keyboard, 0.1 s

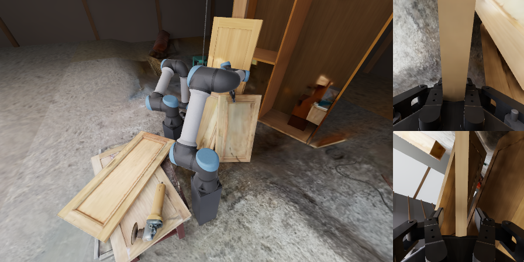R -44 991 1307, 81 0 -59, 51 50 70, 47. L 309 668 1154, 31 91 -28, -2 30 95, 19. Camera 842, 0 66 75, 100 0 0

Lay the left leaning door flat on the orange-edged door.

L> x19
